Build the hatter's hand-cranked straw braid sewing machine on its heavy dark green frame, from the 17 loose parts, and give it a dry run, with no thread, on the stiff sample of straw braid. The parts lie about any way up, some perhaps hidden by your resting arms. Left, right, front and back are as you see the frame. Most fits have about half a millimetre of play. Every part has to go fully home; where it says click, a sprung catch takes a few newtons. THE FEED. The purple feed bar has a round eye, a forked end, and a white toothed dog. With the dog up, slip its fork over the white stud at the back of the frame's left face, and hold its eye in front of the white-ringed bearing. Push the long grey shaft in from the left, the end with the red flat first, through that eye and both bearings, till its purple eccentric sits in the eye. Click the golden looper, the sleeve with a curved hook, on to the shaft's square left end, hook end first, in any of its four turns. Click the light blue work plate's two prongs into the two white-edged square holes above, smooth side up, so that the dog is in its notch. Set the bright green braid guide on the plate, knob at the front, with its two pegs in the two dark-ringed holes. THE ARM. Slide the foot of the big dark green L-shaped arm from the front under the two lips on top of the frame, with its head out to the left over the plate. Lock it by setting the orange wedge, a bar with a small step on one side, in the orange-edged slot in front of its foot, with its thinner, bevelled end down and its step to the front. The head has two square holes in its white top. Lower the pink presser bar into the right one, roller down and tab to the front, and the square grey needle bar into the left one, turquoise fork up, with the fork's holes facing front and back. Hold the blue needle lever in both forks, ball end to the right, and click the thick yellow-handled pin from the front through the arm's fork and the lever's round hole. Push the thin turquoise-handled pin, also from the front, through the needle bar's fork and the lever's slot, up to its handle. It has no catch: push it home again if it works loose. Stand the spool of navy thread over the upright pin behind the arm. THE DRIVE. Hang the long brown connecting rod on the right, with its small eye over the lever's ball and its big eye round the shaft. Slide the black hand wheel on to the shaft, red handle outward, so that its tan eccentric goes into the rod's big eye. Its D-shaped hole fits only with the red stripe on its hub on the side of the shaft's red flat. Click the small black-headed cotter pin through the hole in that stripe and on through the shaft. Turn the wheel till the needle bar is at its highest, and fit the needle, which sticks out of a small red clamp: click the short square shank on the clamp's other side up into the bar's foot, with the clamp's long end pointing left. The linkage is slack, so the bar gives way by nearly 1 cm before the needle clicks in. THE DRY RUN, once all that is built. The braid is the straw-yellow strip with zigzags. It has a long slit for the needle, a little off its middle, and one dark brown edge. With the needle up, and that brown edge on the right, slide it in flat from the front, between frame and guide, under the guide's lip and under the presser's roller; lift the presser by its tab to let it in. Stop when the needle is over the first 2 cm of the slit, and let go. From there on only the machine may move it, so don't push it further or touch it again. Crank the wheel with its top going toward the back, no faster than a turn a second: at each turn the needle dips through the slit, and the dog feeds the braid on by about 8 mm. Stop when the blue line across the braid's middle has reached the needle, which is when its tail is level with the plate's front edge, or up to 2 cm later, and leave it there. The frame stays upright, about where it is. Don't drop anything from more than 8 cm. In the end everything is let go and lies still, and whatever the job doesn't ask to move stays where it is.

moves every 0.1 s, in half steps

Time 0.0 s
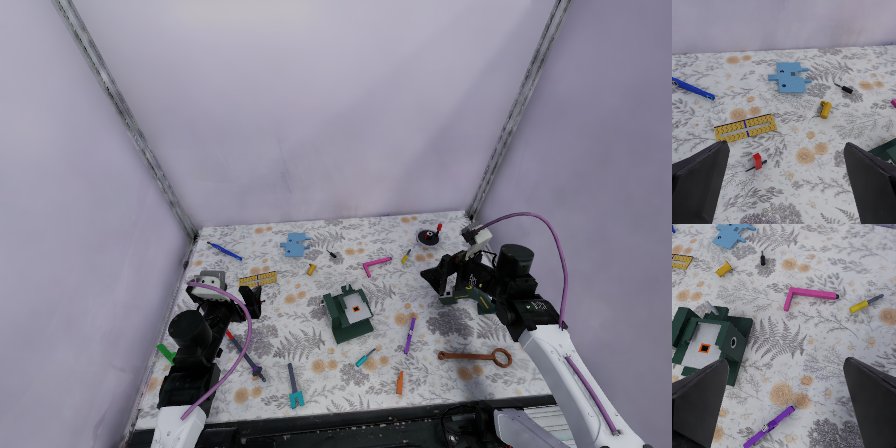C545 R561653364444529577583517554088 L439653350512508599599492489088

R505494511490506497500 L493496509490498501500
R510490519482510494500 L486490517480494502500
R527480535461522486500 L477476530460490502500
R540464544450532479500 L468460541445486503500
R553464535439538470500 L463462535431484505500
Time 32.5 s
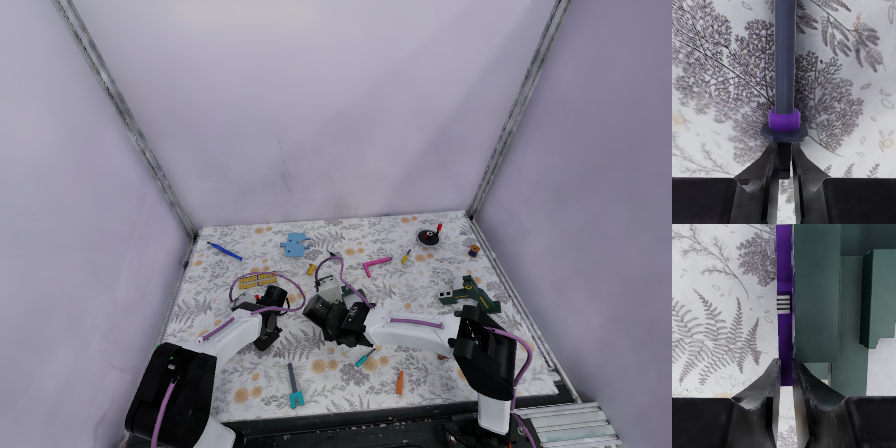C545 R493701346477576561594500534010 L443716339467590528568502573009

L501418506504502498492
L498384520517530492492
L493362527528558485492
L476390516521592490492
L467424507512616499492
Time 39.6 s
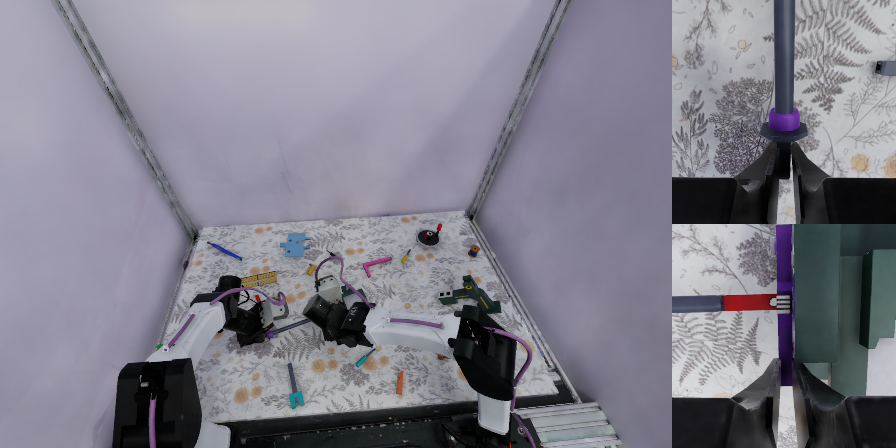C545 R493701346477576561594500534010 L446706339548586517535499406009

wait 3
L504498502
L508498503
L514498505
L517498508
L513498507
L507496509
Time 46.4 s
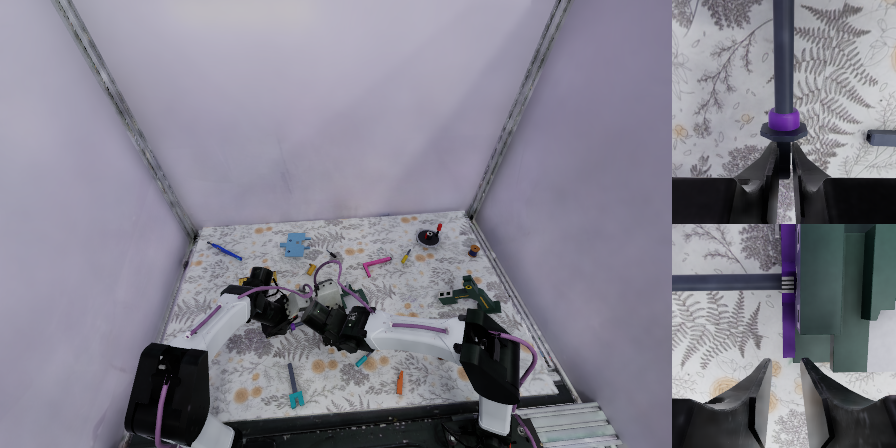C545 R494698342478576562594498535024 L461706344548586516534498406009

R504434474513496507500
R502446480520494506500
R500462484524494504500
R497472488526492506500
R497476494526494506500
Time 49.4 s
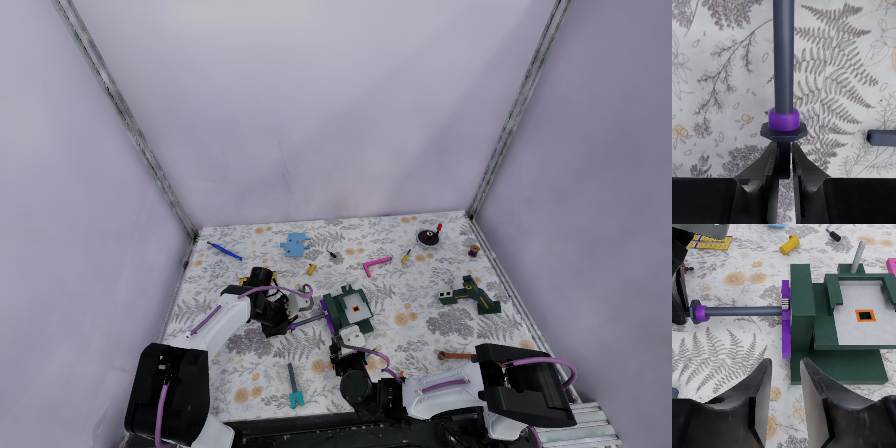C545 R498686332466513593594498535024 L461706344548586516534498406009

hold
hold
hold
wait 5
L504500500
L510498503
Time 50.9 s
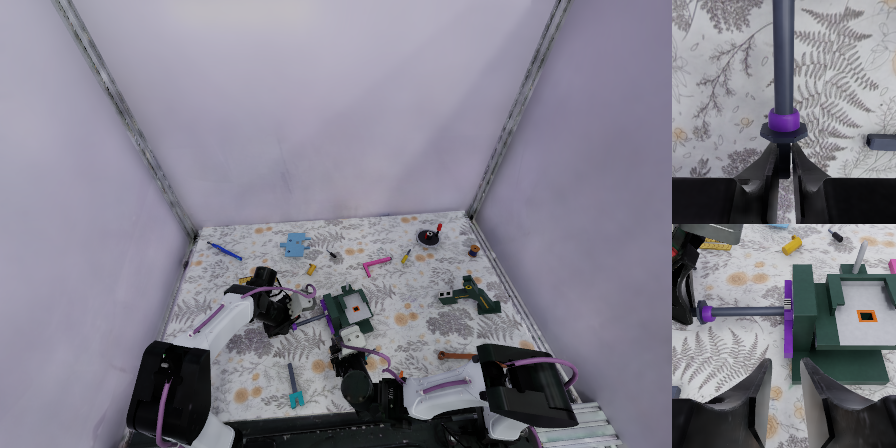C545 R498686332465513593593499536024 L462706345546588516535499406009

L527494511
L529492511
L529492513
L533490513503502494491
L537490516503502492492
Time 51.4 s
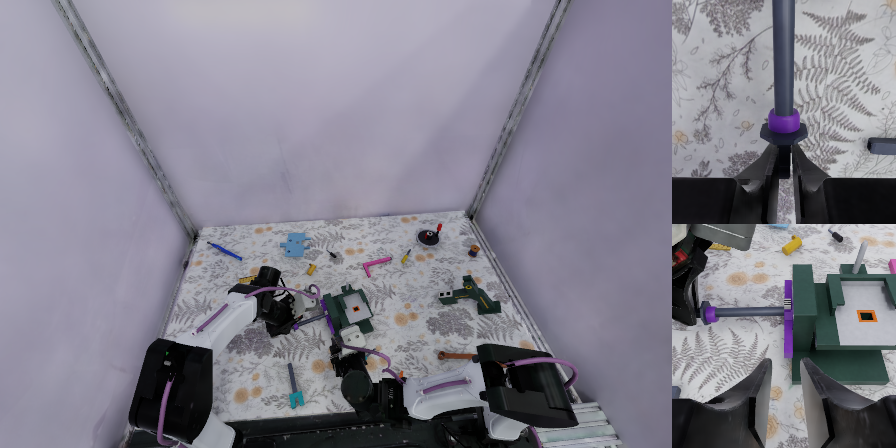C545 R498686332465513593593499536024 L463707345543589516535500406009

L541490516503502490491
L500500500500500500491
hold
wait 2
L506496503498502500491
L509492507498502504491
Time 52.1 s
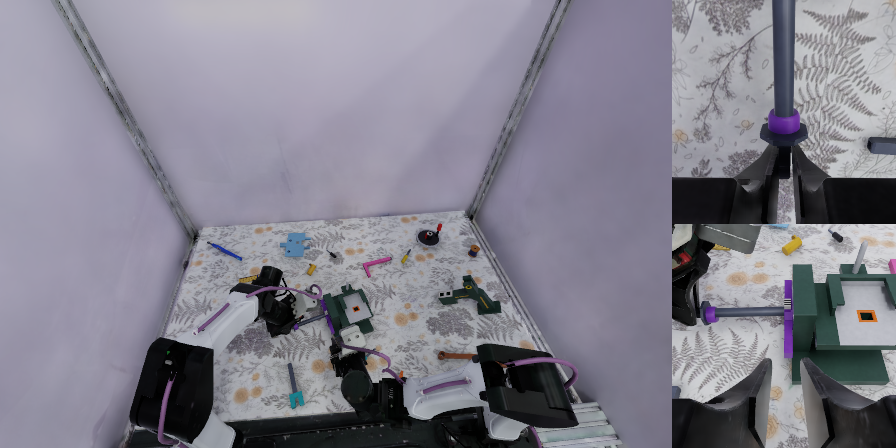C545 R498686332465513593593499536024 L463707345542590515535500406009

L509492507
L513492507
L516496506
L518490504
L520486502
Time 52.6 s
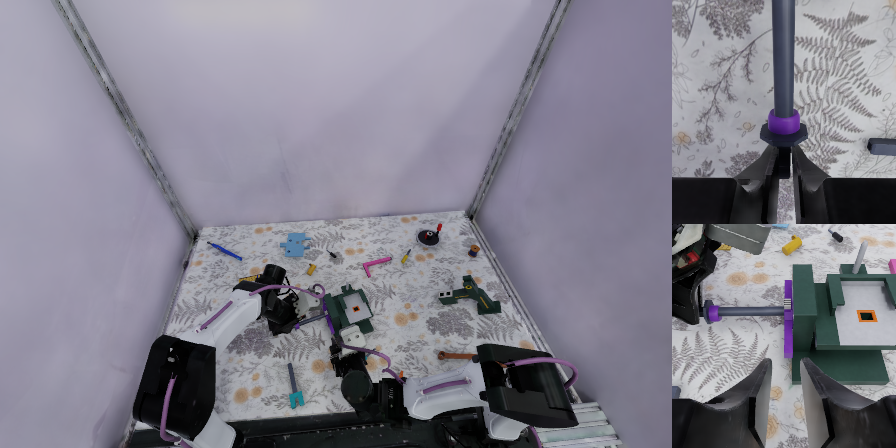C545 R498686332465513593593499536024 L464706346540591515534500406009

L520484506500502498491
L519480510
L517480510
L513482513
L508482517505502494491
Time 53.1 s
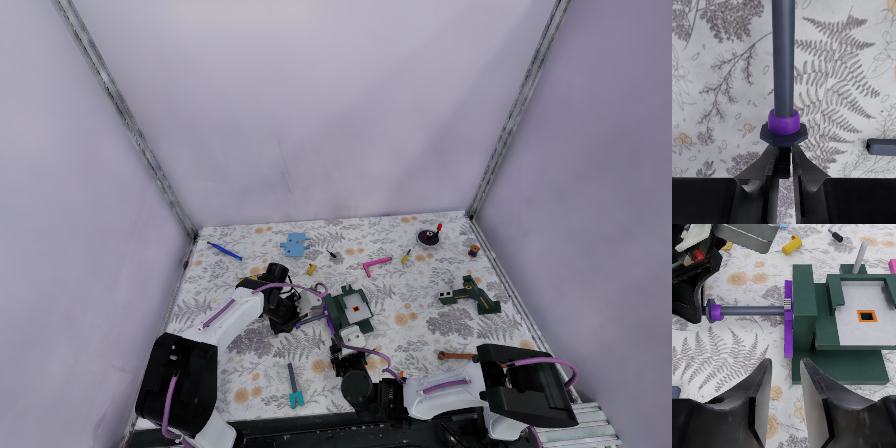C545 R498686332465513593593499536024 L465706346538591513534499406009

L508484517505502494491
L508488519505502494491
L508490521505502494491
L512494519505502494492
L517498514505502494491
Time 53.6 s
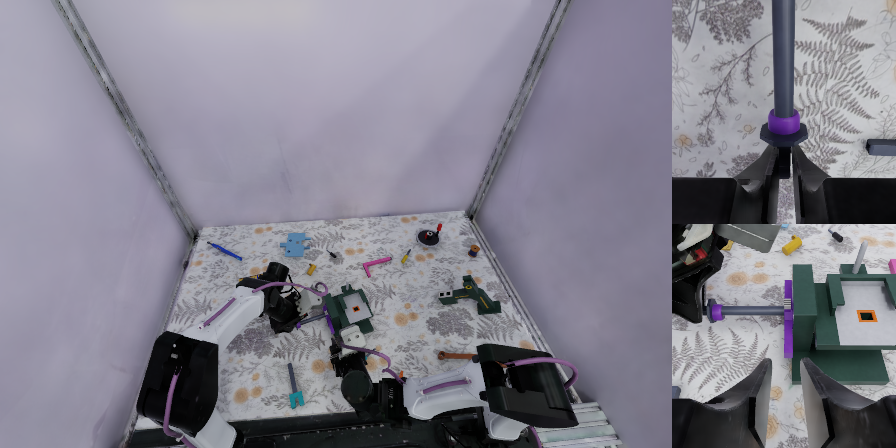C545 R498686332465513593593499536024 L465706346539591513534499406009

L517494512505502494491
L517494510507502495491
L517490512507502495491
L519488514507502495491
L517488514507502495491
L517488514505500492491
L517488514505500492491
L517488514505500492491
L517488514505500494491
L517488514505500494492
L517488514505502494491
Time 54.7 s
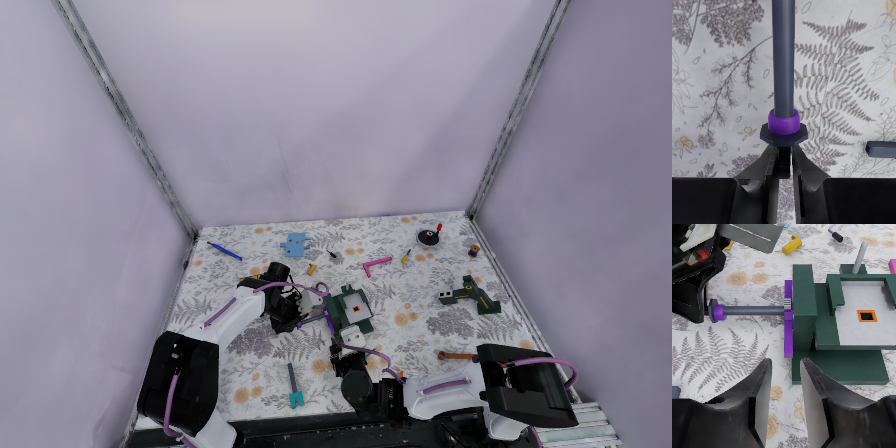C545 R498686332465513593593499536024 L466706346539591513534499406009

L515488513507502495491
L511488511507502495492
L509490511505500494491
L507490509505500494491
L507490509505500494491
L507490509505500494491
L507490509505500494491
L507490509505500494491
L507490509505500494492
L507490509505500494491
L505490509504500496491
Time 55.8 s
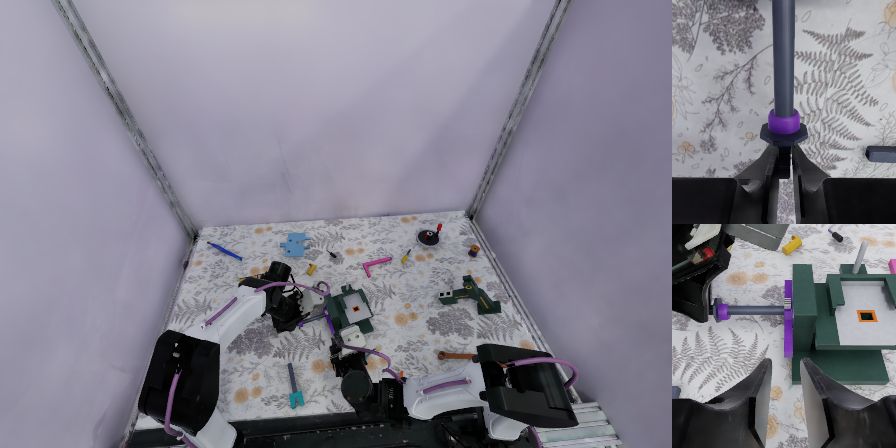C545 R498686332465513593593499536024 L467706347540591513533499406009

L503492506
L501492506
L501492506
L501494506
L501494506
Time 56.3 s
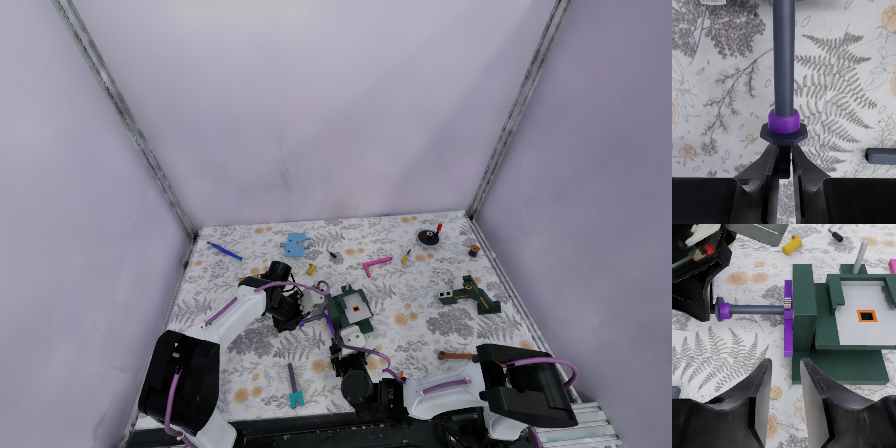C545 R498686332465513593593499536024 L467705347541590514533499406009

L498496504
L498496504
L498496504
L502496504
L507496507504500500491
L513496509
L515496509
L519496512
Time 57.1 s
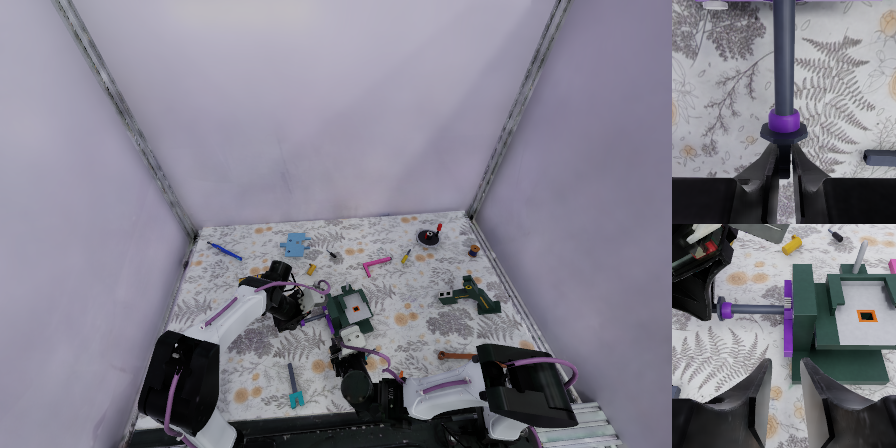C545 R498686332465513593593498536024 L468705347541590514534499406009

L525498514
L525498514
L531500517
L500500500500500500492
hold
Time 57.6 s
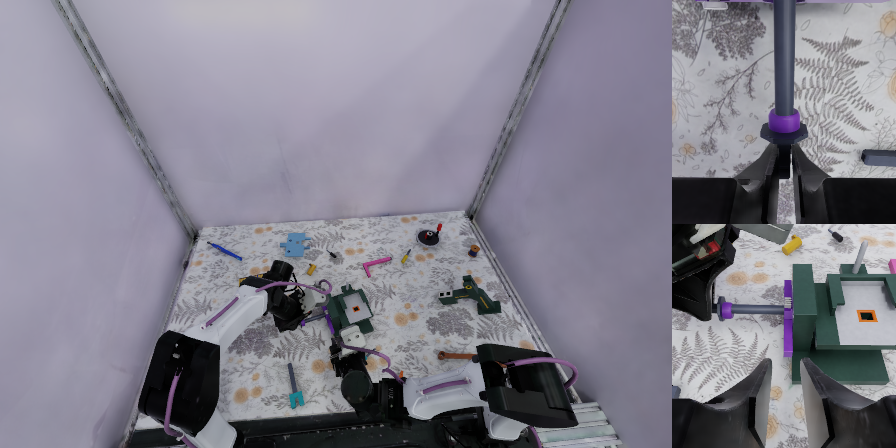C545 R498686332465513593593498536024 L468705347540591514535499406009

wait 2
L502506498
L502512498498500498492
L500518496
L500524496496500496492
L503526494496500496492
L509526493
L515526491
L519526492496502496492
L519522490
L521518490
L523516490
L525512492498502496492
L526508496
L526504500
L524504504
L519504510
L517504514
L517510516501502494492
L516514520501502494492
L521518516501502494492
L523522512501502494492
L525524510501502494492
L527522509501502494492
L530518505503502494492
L531516507503502494492
L531512509503502494492
L531512511503502494492
L531512511503502494492
L531512509503502494492
L531512511503502494492
L531512511503502494492
L531512511503502494492
L531512511503502494492
L531512509503502494492
L537512512503504494492
L543510512503504494492
L549510515503504494492
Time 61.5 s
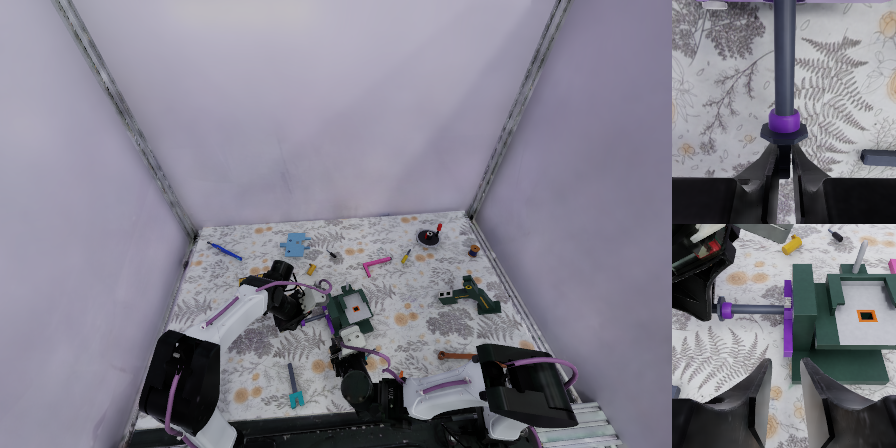C545 R498686332465513593593498536024 L468705347540591514535499406009

L500500500500500500492
hold
L500500498
L500500498
L500500496
L500500496
L500506496
L501512494
L503518494498502496492
L503524494499502494492
L503526494499502494492
L509526493499502494492
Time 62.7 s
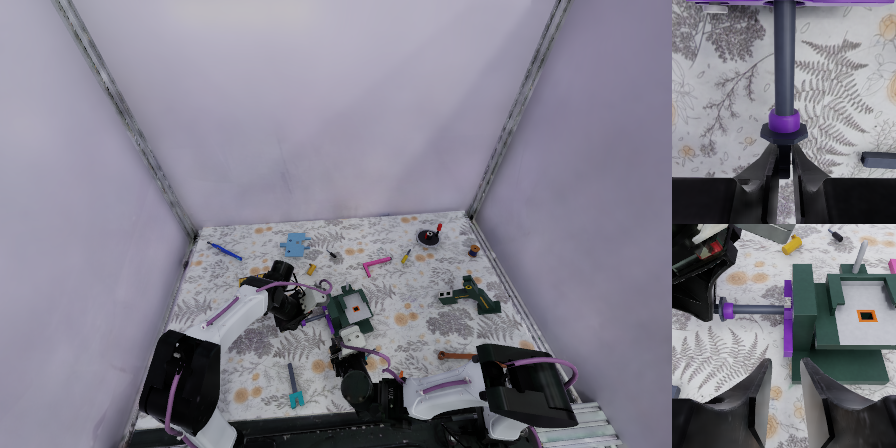C545 R498686332465513593593498536024 L469705347541590514535499406009

L511526489
L509528485
L506528484
L506524482
L504518478494500503492
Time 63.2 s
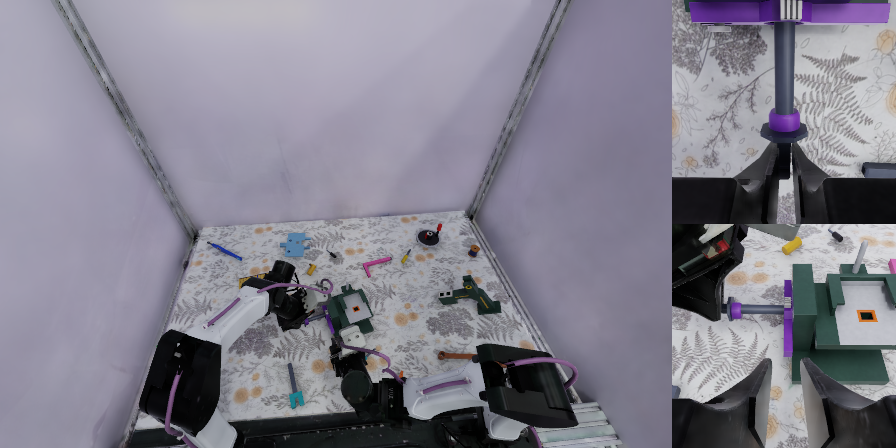C545 R498686332465513593593498536024 L471705348543589516534500406009

L504514476494500503492
L506510480496502504492
L505506486
L507502489
L507500489
L505500494
L502500500
L497500506
L497500506
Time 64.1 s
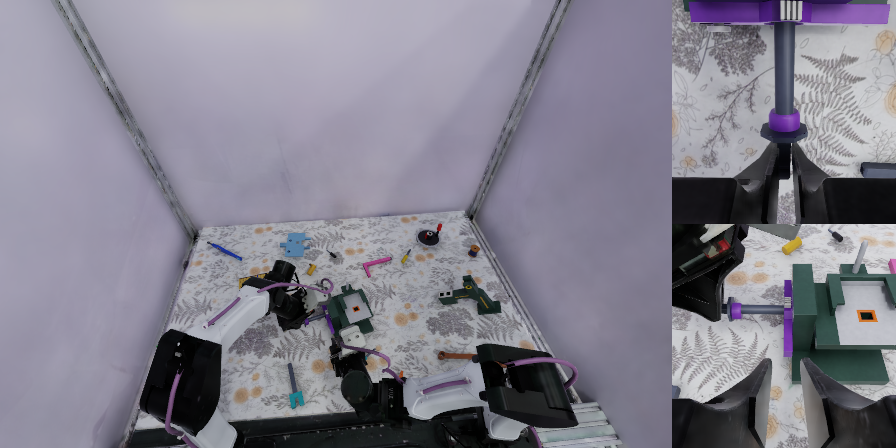C545 R498686332465513593593498536024 L471705348543589515535499406009

L497506508
L497510512
L497514514
L501518510
L505522507
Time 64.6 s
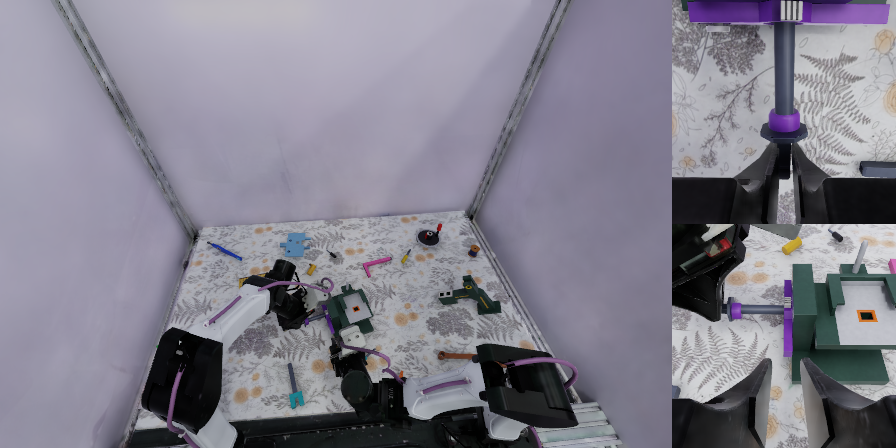C545 R498686332465513593593498536024 L471705348543589514535498406009

L508526503
L510522499
L512520497502502502492
L512518497
L512516499
L514512503
L514512503
L512512503
L514512503
L514512501
L514512503
L512512503
L514512503
L514512503
L520510504
L524510504504502500492
L529508507
L500500500500500500492
hold
L500500498
L498500498
L498500498
L498500496
L500506496
L500512496502502498492
L502518496
L502524496504502496492
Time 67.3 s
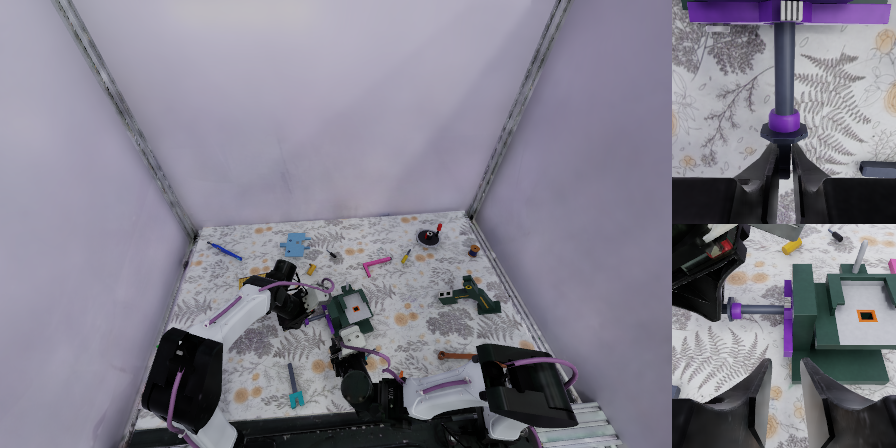C545 R498686332465513593593498536024 L471705348542589514535499406009

L509524493
L513524491
L513524487
L509524487
L506520482
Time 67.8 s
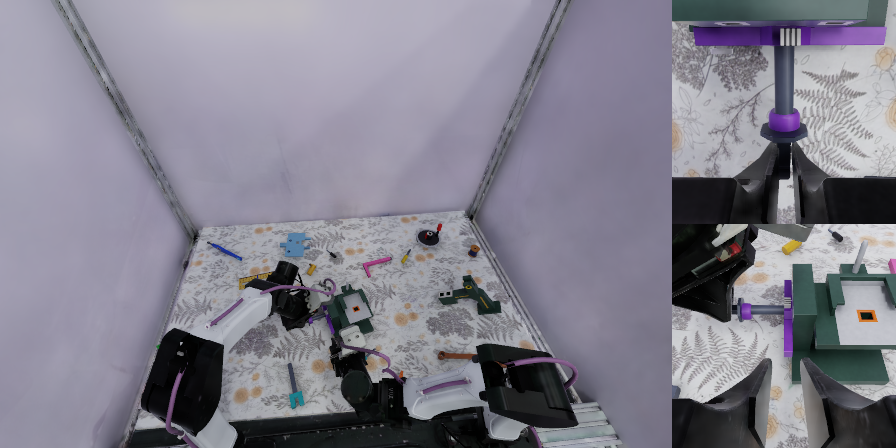C545 R498686332465513593593498536024 L474705349546587517534501406009

L502514478
L502510476495500506492
L502508476495502506492
L502504480497502506492
L504500484
L505494486
L505492490
L503492494
L500492500
L500500500500500500492
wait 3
L506500503
L512500505
L518498506
L517498508
L523500508
L529502511
L531502511
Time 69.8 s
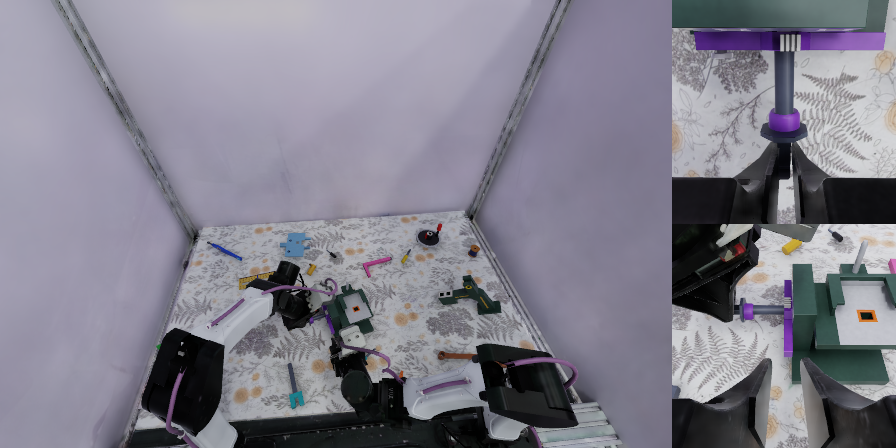C545 R498686332465513593593498536024 L474705349545588518535501406009

L500500500
L500500500500500500492
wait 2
L502506498498500498492
L504512498494500497492
L506518499492502497492
L510522497490502497492
L510524497490502497492
L516526496490502497492
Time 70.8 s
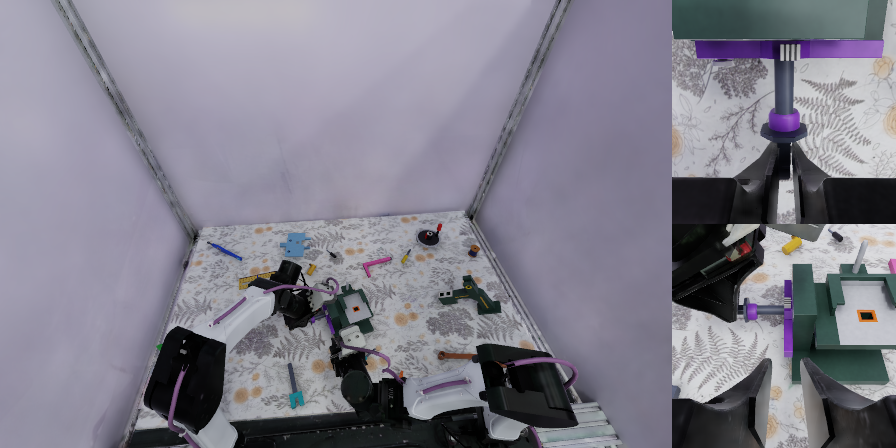C545 R498686332465513593593498536024 L476705350546587517534501406009

L515528491492502499492
L517530490492500501492
L517524490492500501491
L517520488492502501491
L514516483492502503492
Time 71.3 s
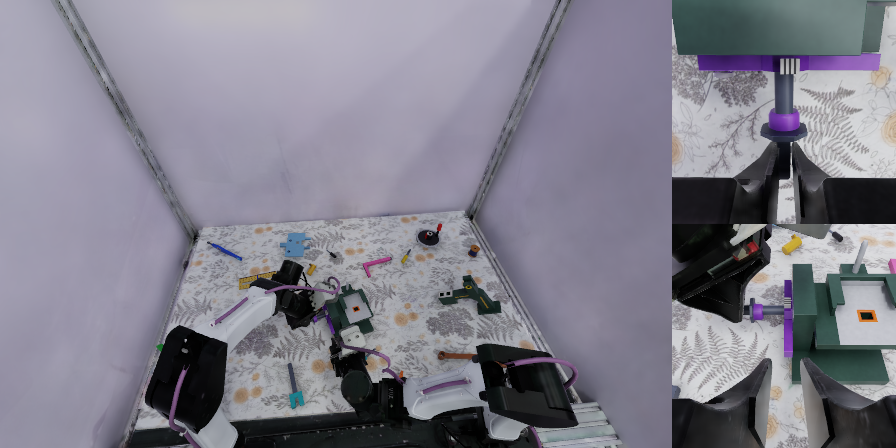C545 R498686332465513593593498536024 L477705350547587518535500406009

L516510481492502503492
L517506486494502503492
L517502490494502501492
L519498494494504501491
L520492496494504501491
L520490498494504501492
L518490504
L515490509
L513490513
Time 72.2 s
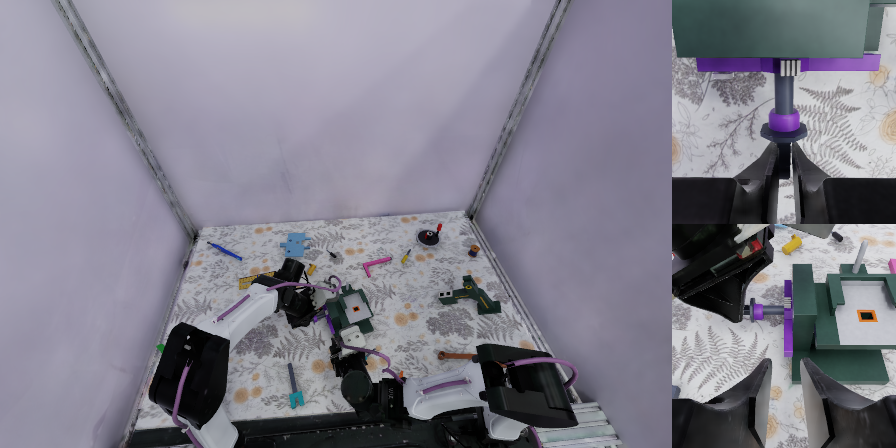C545 R498686332465513593593498536024 L477705350546588515535498406009

L510490519
L510490521
L508496523
L508500525504502496491
L507506527506502497491
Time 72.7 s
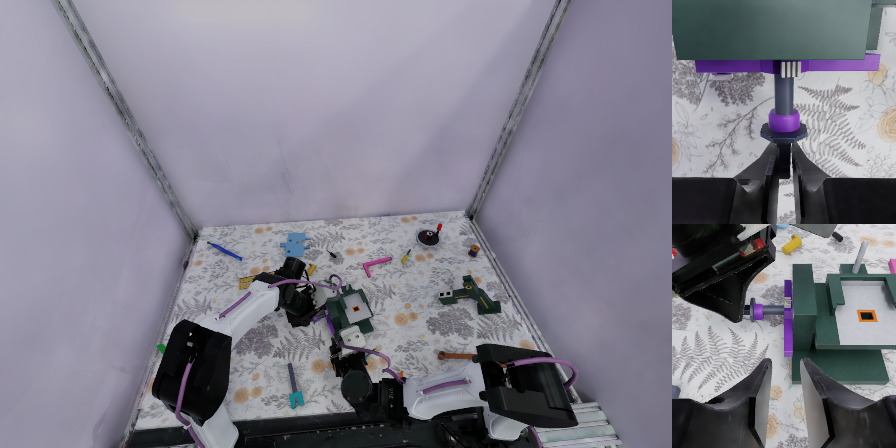C545 R498686332465513593593498536024 L477705350545588513534496406009

L509508529506502497491
L512512525506502497491
L514518521504502496491
L514522517504502496491
L515526513
L511526513
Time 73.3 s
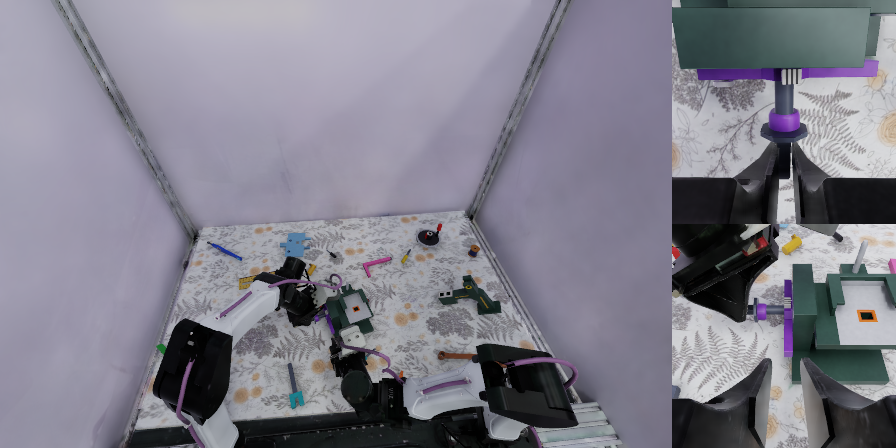C545 R498686332465513593593498536024 L478705351547587513534496406009

L511524509
L514520505
L516518502
L514518499
L512514503506502501492
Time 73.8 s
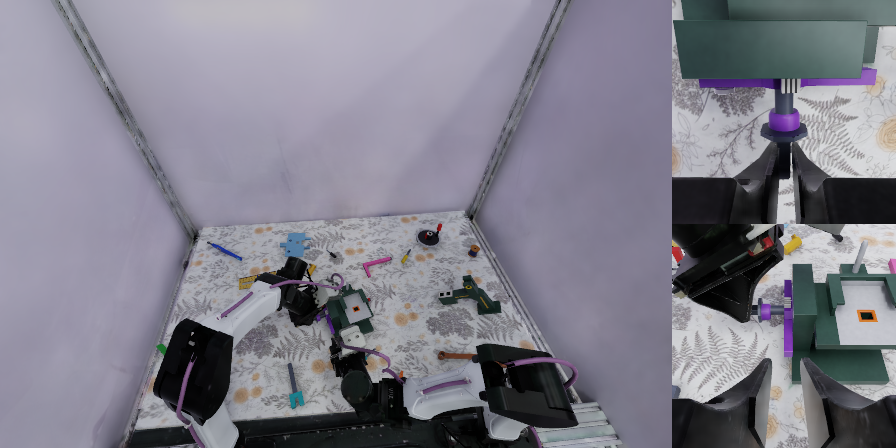C545 R498686332465513593593498536024 L480705351547587514534497406009

L510510505506502503491
L507508507504504502491
L507508507
L507508507
L507508507
L507508507
L507508507
L507508507
L506508505
L506506505
L504506504
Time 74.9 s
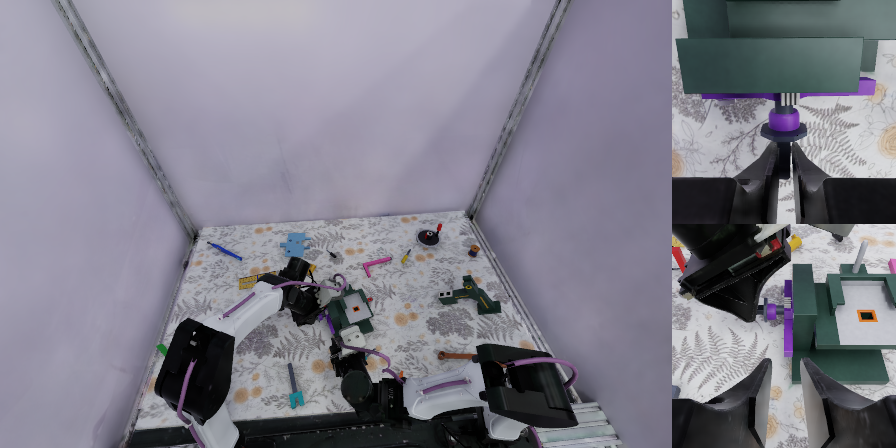C545 R498686332465513593593498536024 L481705352548587516533499406009

L498506502
L494506499
L492506499
L492506499
L494506499
L500504500
L504504500498500500491
L510502501
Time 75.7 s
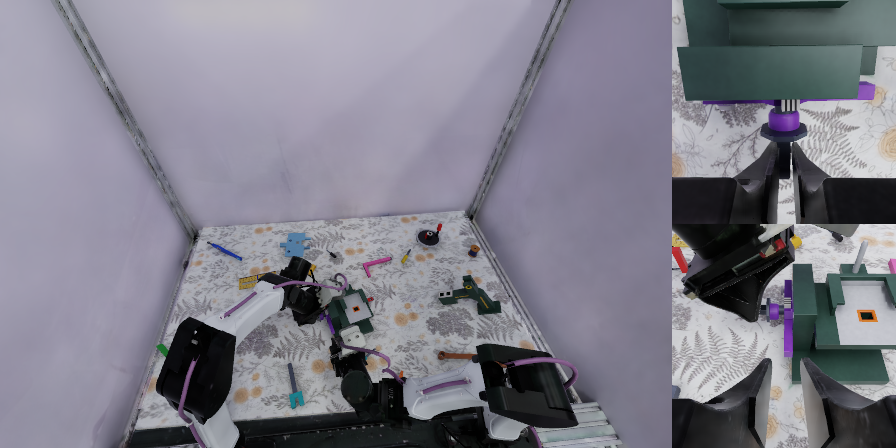C545 R498686332465513593593498536024 L482705352548587515533498406009

L514500501
L518500502498500498492
L520500500496498498492
L520500500
L518498500
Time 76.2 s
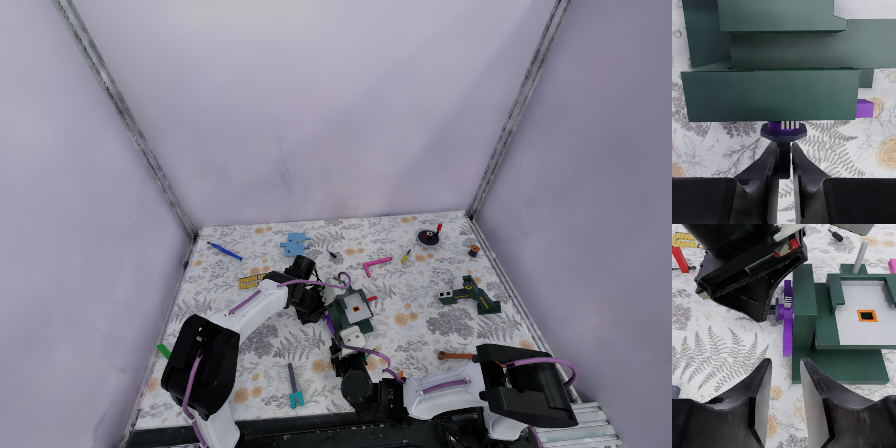C545 R498686332465513593593498536024 L484705353548586515533498406009

L514498501498500496492
L516496504500500496492
L518494506503500494492
L519492508505500494492
L519490510505500494492
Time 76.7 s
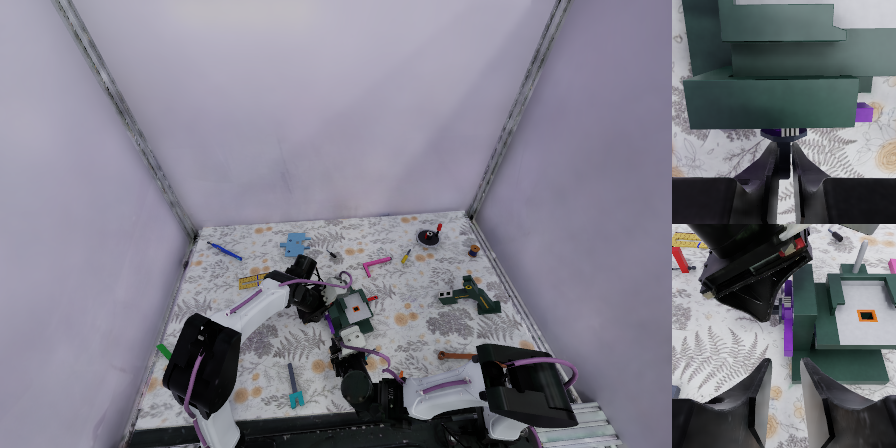C545 R498686332465513593593498536024 L485705353548586515533497406009

L523488514507500493492
L523486516509500493492
L524484518509502493492
L526484521511502491492
L530480523513502491492
L500500500500500500492
hold
L500500498
hold
L500500500500500500534
L500500498500500500534
L498500498500500500530
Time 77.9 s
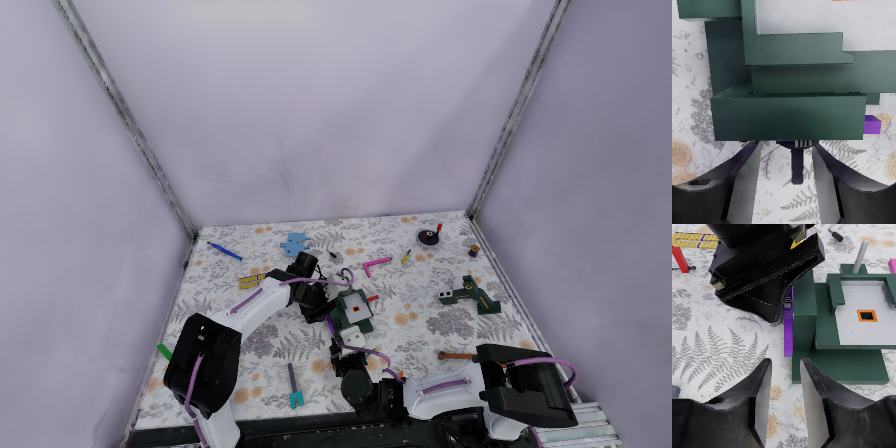C545 R498686332465513593593498536024 L487703357550585518532502405040

L488514477490498503500
L482508476490496503500
L476502476490496503500
L470490475490498503500
L464480473490498503500
L459466468490498503500
L451452467489496505500
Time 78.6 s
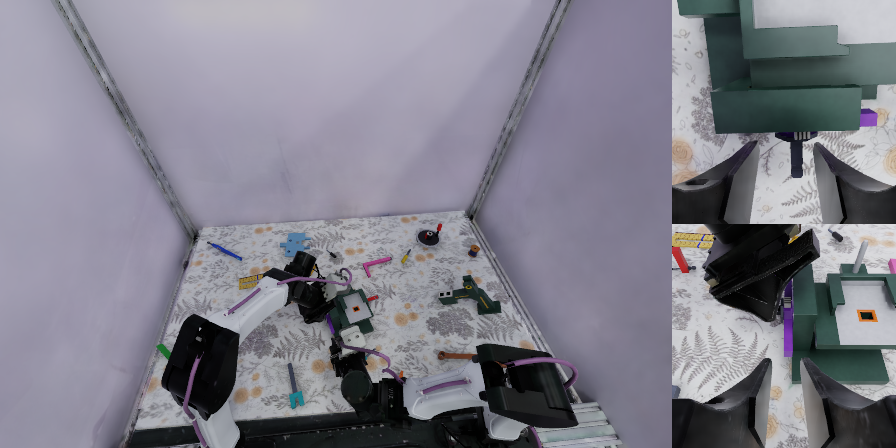C545 R498686332465513593593498536024 L486701356551584518531501405041

L440436502506480503500
L429430533518464500500
L429454574533446491492
L435478608546432486492
L441510615548426480493
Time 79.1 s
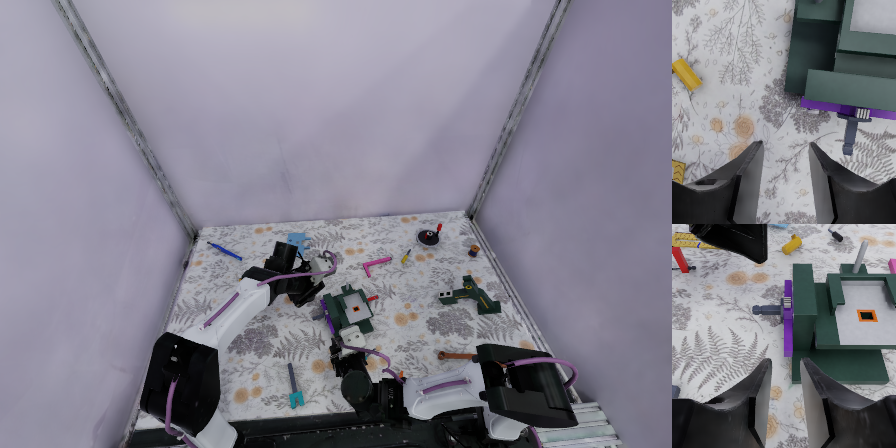C545 R498686332465513593593498536024 L479690368552574543548517414034

L445524613547426474500
L442518605549428469500
L440508601554428463500
L443520589548436462500
L448532581542442464500
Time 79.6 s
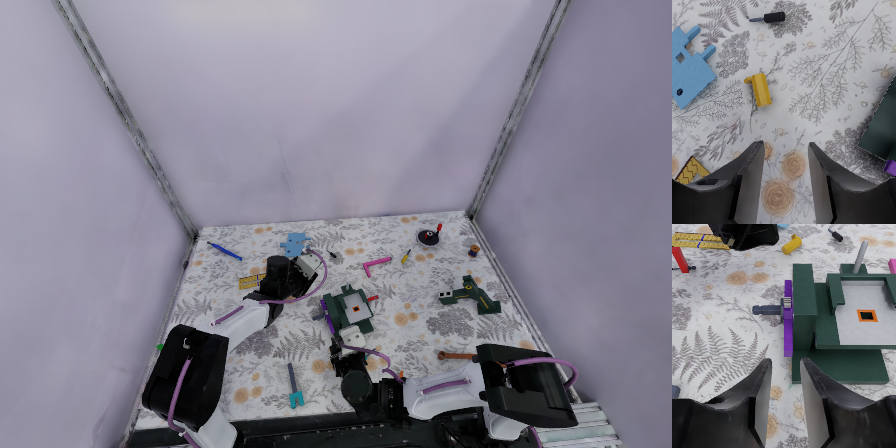C545 R498686332465513593593498536024 L474694384544547577576526440034

L467544577529456473500
L483550573520466482500
L487542557511476489500
L488532545507480493500
L485506533505482494500
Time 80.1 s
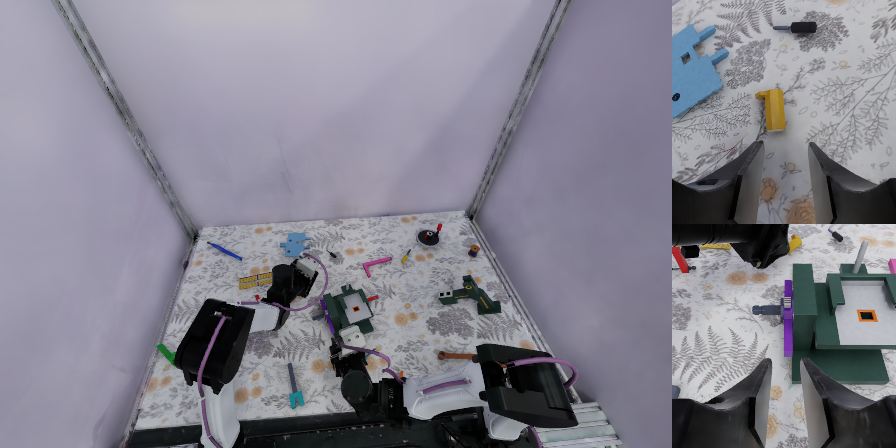C545 R498686332465513593593498536024 L474704394539536585584524451034

L482494522505484494500
L481498512500484496500
L479508506496486498500
L478512504494486497500
L478512502494486499500
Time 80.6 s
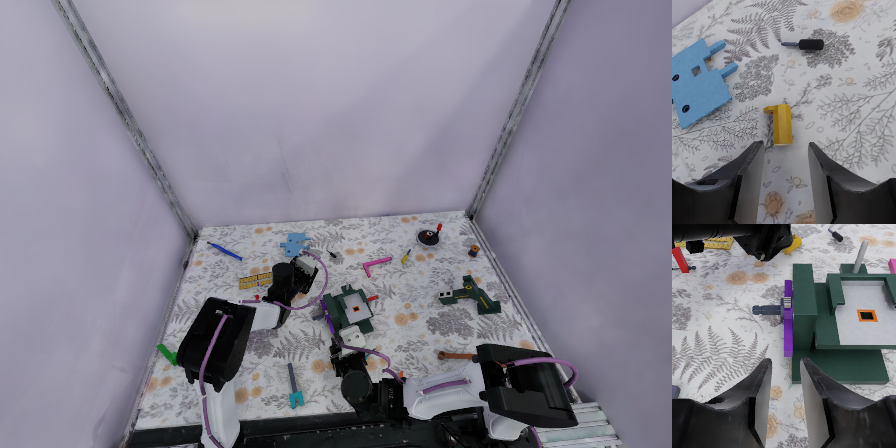C545 R498686332465513593593498536024 L474702396538533586585524453034

L480514502494488499500
L484512500496490500500
L488512499496494500500
L494512497
L498508498
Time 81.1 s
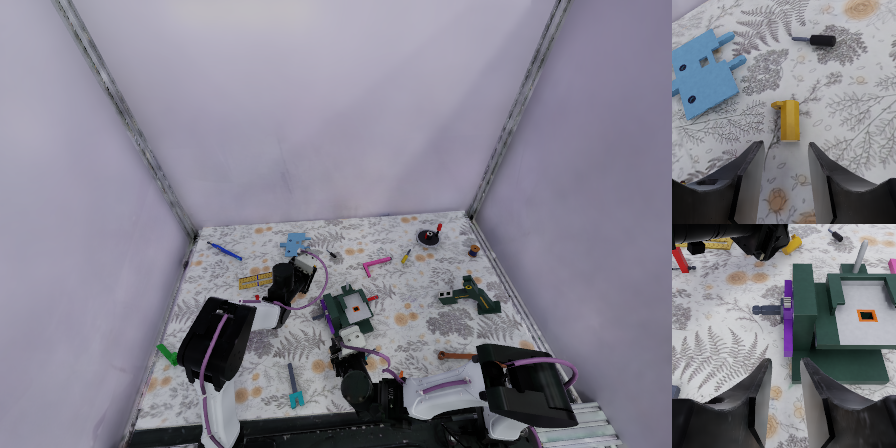C545 R498686332465513593593498536024 L473703396534533588587523457034

L498506496
L498506496
L498504496
L498504498
L500504498
L498504498
L498504498
L498504498
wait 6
L505518513500498502500
L508530523
L509530527
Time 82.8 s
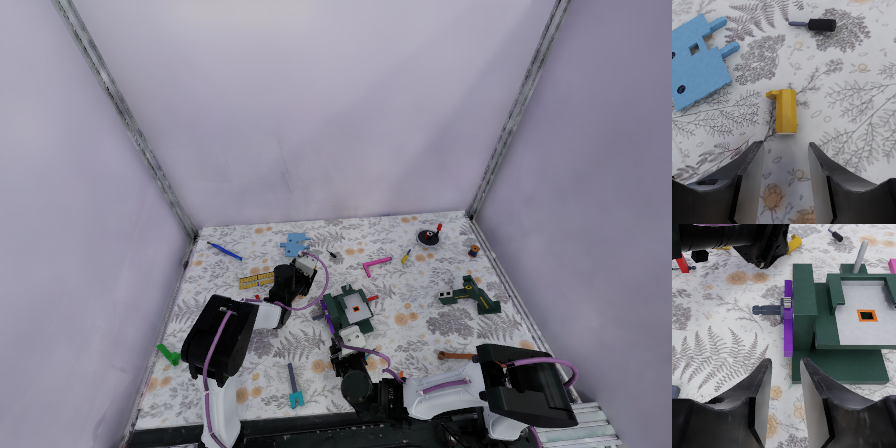C545 R498686332465513593593498536024 L472709396534538586587522456034

L513514535
L516488540510498499500
L516480542512498497500
L516484538512498499500
L513488531510498499500
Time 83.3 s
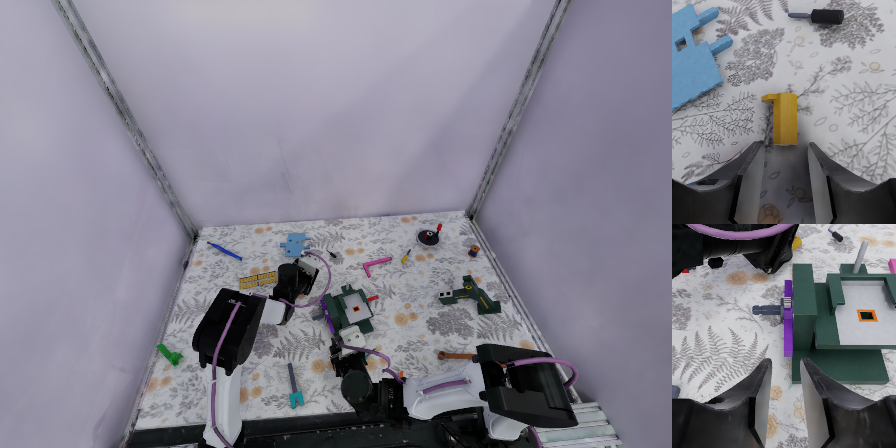C545 R498686332465513593593498536024 L473713400533538586587522457033

L514490525508498499500
L512494523506498499500
L512498521506498499500
L512502521
L511502515
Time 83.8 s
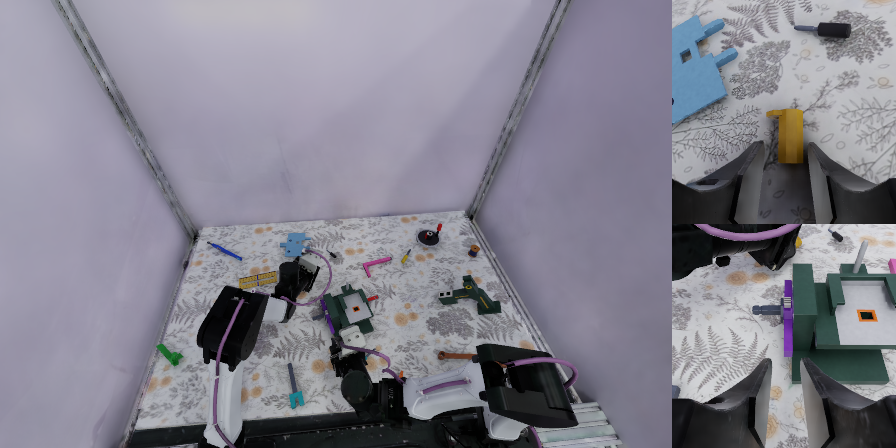C545 R498686332465513593593498536024 L474713404532535588588523458033

L511502511
L510502505
L510502505
L510502505
L510502505
L510502503
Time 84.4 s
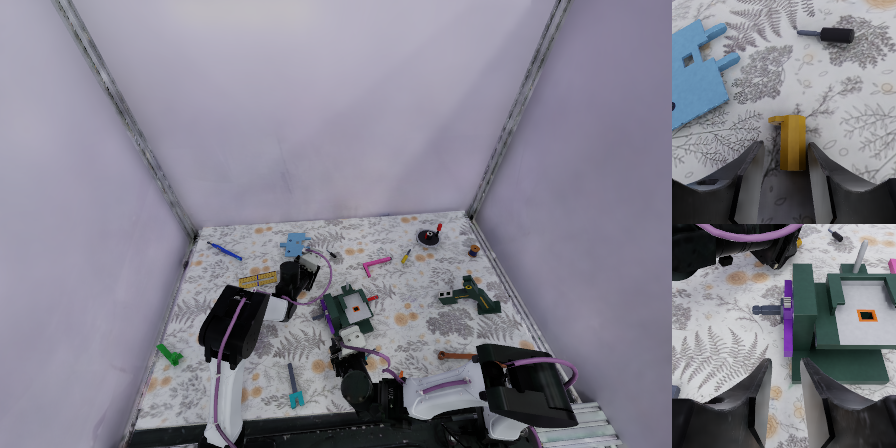C545 R498686332465513593593498536024 L474713405532534588588524459033

L508502501
L506502499
L506504499
L504504498
L504502498
L502502496
L502502496
L500502498
L500502498
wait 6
L500504498
hold
hold
L500502498498502500466
